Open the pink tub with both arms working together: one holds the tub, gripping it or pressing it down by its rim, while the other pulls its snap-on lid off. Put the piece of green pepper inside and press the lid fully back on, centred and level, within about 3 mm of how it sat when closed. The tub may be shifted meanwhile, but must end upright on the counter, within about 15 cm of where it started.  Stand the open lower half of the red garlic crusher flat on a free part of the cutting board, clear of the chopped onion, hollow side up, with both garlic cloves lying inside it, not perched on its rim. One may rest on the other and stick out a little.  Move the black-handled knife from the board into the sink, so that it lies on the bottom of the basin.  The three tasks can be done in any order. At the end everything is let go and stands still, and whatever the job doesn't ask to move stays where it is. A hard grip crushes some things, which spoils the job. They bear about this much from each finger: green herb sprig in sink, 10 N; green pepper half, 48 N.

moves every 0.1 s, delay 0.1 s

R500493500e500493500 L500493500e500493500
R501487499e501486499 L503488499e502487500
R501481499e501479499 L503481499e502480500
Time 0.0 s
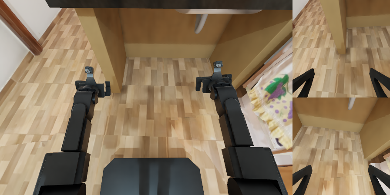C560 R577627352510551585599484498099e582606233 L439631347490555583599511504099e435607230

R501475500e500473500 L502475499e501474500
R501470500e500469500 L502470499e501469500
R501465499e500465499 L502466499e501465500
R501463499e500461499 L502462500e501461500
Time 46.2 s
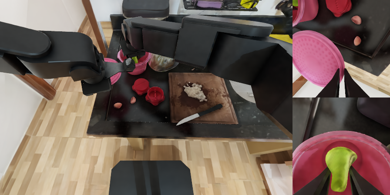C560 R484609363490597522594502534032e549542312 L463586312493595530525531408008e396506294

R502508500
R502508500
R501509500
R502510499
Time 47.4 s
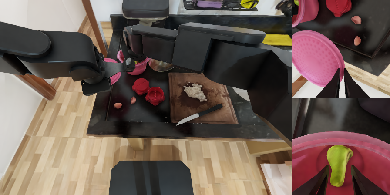C560 R484614364491597523594501534039e548545311 L463586312493595530525531408008e396506294

hold
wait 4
R501492500
R500484500
R498466501
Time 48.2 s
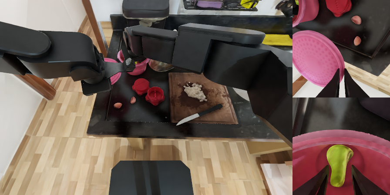C560 R484614362492597521594501534039e548544312 L463586312493595530525531408008e396506294

R500453504
R502441509503500501500
R502442508
R507456499501494502500
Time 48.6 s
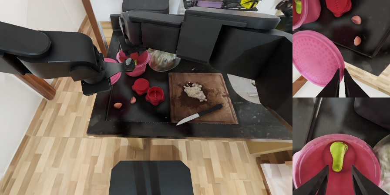C560 R484600363493597522594499534039e551538313 L463586312493595530525531408008e396506294

R513468492501490502500
R531483481500484500505
R539490471500477499505
R546494465500475499500
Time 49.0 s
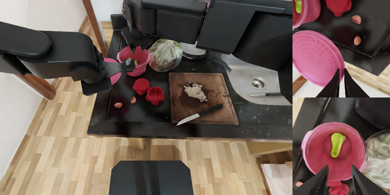C560 R493591355488597519584500555042e567532313 L463586312493595530525531408008e396506294

R546497463500473499500
R545499461500472499500
R546500461500473499500
R547501462500474499500e552482478
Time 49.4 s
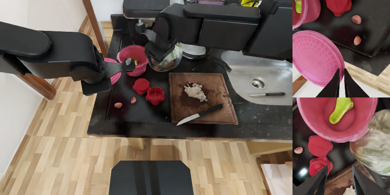C560 R509593341483598512559500581043e588530308 L463586312493595530525531408008e396506294

R548502463501474499500e548482476
R548500464501474498500 L504500506
R548501464500475499500 L508500512
R547502464500474499500 L517501526
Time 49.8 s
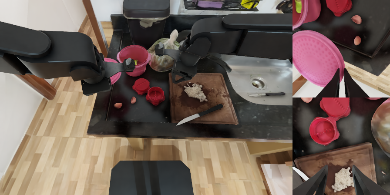C560 R527597325481598504522500598043e606526298 L463586313493595530525531408008e397506295

R548501465501475498500 L525501537
R544500468501477498500 L531500547
R541500468500477499500 L529501548
R534498474500481499500e523497475 L529502548
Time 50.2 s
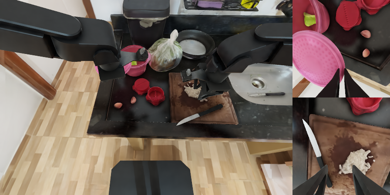C560 R547600308483599496477500597043e620523286 L474587327492595530523531408008e409505302

R529497479500486499500e520498477 L529502548
R517497487501491501500 L526503542
R512497489500495501500 L522504536500497500493
R505496496 L515504524
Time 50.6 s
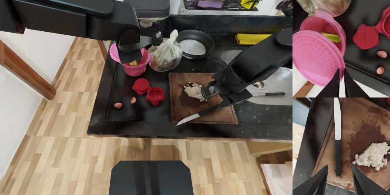C560 R556601301486599493462501592043e626522280 L484587343492595531523532408008e420505308

R502496500 L511503517
R500496501 L506503508
R500496501 L503503503
R500496501 L503503500
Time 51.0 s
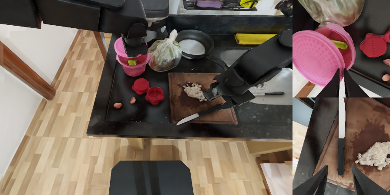C560 R556601301486599493462501592043e626522279 L486587348491594532524533409008e424506310

R500496501 L503503499
R501497500 L503503499
R501497500 L503503499
R500498500 L502502499
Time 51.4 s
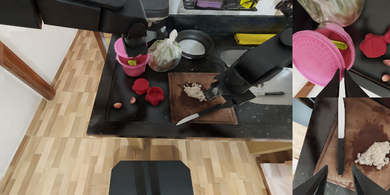C560 R556600301485599494462500592043e627522279 L486588347491595531525532409008e424506310

hold
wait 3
R499506500 L502503496501500500493
R497514499 L503506493502500500493
R495522497 L504510490
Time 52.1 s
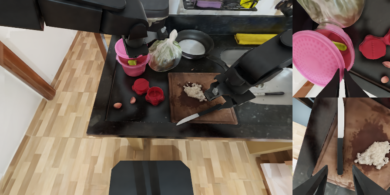C560 R556602301485599495462499592043e627523279 L487589347492595532527533409008e425507310

R495523498 L503510490
R494516499 L501507494
R495514503 L500506497
R498515505 L499507497
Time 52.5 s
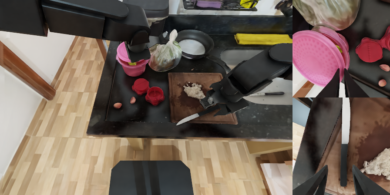C560 R555608299485599494461499592043e626527279 L489591345493595531527532409008e425510311

R498514504 L498508497
R498512503 L497508498
R498510505 L497507499
R497511504 L498507499
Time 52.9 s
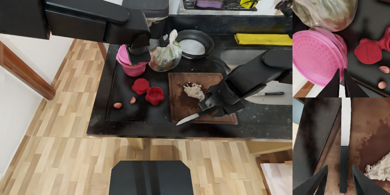C560 R555612299485599494461500592043e625529280 L489593345493595531526532409008e426511311

R498509504 L497505500
R498506503 L496507500
R498504504 L497509500
R498503504 L497508499
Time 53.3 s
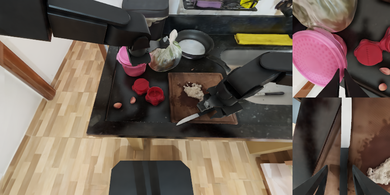C560 R555614299485599494461500592043e625530280 L489595345493595531526532409008e426512311

R498503504 L497505499
R499502502 L497503498
L497503498
L497503498
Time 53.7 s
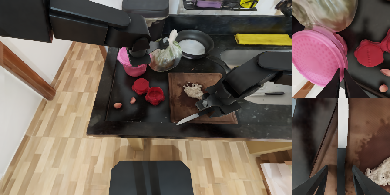C560 R555614300485599494462500592043e624531281 L489596345493595532526532409008e426512311

L497503498
L498503498
L498502498
L498502498
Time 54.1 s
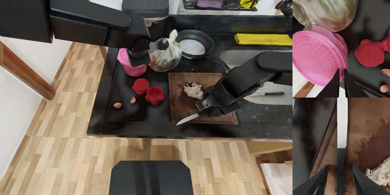C560 R555614300485599494462500592043e624531281 L489596345493594532526533409008e426512311

L498501499
hold
hold
L501497501
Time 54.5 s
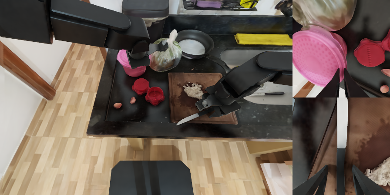C560 R555614300485599494462500592043e624531281 L488597345492595532525533409008e427513311

L501497501
L501497501
L501497501
L501497501
L500497501
L500498501
L500498501
L500498501
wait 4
R500499500500500500495 L500499500501500501514
R500499500500500500495 L500499500501500501510
R500499500500500500491 L501499499500500500507
